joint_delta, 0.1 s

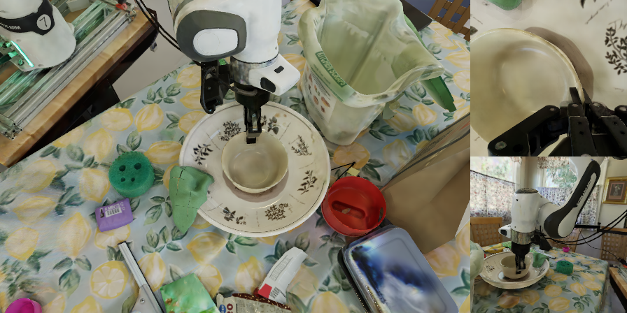R joints -5 31 8 -119 -44 153 8, 606 12 62, 16 -24 -96, -51 81 -29, 5. Camera 748 -330 702, -21 39 -89, 88 48 0

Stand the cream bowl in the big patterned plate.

R502500498500499502503495
